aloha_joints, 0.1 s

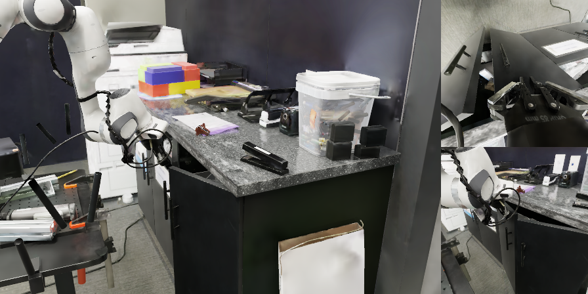R joints 10 42 1 -125 -22 199 39, 615 193 23, 46 23 -86, 3 96 28, 18. Camera 310 -1146 579, 34 88 -34, 93 -36 0
[0.181, 0.734, 0.020, -2.185, -0.389, 3.481, 0.689, 0.21]

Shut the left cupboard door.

[0.231, 0.803, -0.050, -2.132, -0.401, 3.610, 0.615, 0.22]
